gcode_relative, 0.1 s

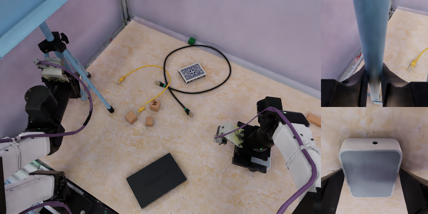R 411 -148 17, -4 13 -99, 97 25 -1, 86. L 315 468 152, 90 44 -6, 44 -90 0, 18. Camera 65 -2 762, 41 24 -88, 50 -86 0

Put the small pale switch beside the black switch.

T1 G91 G1 X0.0 Y0.0 Z0.0 A0.0 B0.0 C0.0 S47.0
T2 G91 G1 X0.0 Y0.0 Z0.0 A0.0 B0.0 C0.0 S0.0
